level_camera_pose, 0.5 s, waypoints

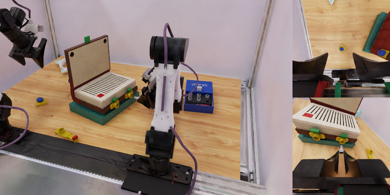R -25 555 912, -80 13 59, 55 -25 80, 16. L -484 438 1008, 18 82 55, 95 0 -31, 89. Camera 623, 0 52 86, 100 0 0
R494639478420513559555475580016 L379609502518582555595500469089

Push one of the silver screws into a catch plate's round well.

R494638479420512559555474579000 L379609502518582555595500469090
